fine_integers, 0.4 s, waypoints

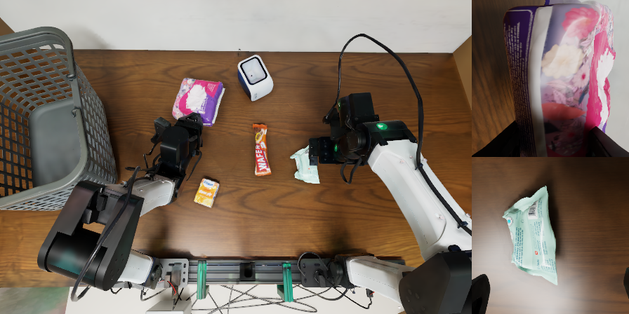R 300 -222 136, 22 1 -97, 2 -100 0, 91. L 414 139 117, 90 -20 -38, 37 -10 92, 41. Camera 63 34 789, 33 -1 -94, 0 -100 1
30016,-22249,13635,-31180,-235,-3515,9100,41351,13861,11718,16248,12905,8785,4090

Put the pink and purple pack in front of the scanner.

30004,-22270,13618,-31185,-231,-3485,9178,39974,14182,6580,16787,13569,8240,3508
